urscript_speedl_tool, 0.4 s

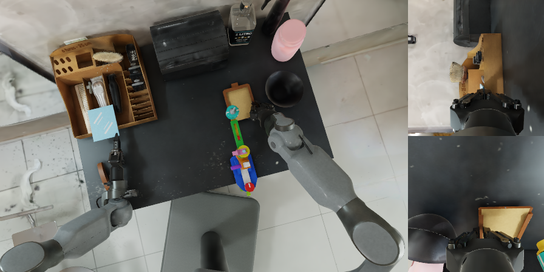R 203 1119 268, -15 81 57, -96 1 -27, 10. L -323 1092 133, -5 7 100, 1 100 -7, 4. Camera 1150, 1 99 12, 100 -1 0

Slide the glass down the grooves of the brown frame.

speedl(in_tool([0.185, -0.081, -0.143, 0.31, 0.01, 0.43]), a=5) # right
rq_move(255) # right
speedl(in_tool([0.000, 0.000, 0.000, 0.00, 0.00, 0.00]), a=5) # left
rq_move(255) # left
